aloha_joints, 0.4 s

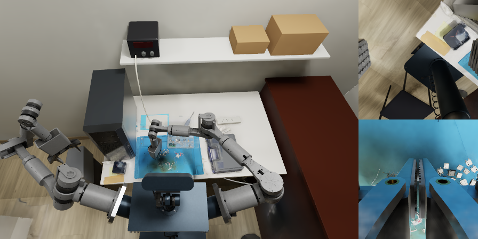R joints -7 113 17 -47 75 81 15, 308 101 23, 0 0 -100, 91 -41 0, 1. L joints 29 29 77 114 -137 -143 48, 199 502 325, -4 -3 -100, 68 -73 0, 81. Camera -134 -25 1243, 51 -1 -86, 0 -100 2
[0.508, 0.505, 1.347, 1.993, -2.385, -2.498, 0.835, 1.00, -0.118, 1.968, 0.295, -0.812, 1.308, 1.413, 0.254, 0.02]

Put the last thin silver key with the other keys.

[0.508, 0.505, 1.347, 1.993, -2.385, -2.498, 0.835, 1.00, -0.082, 1.839, 0.321, -0.957, 1.351, 1.468, 0.500, 0.00]
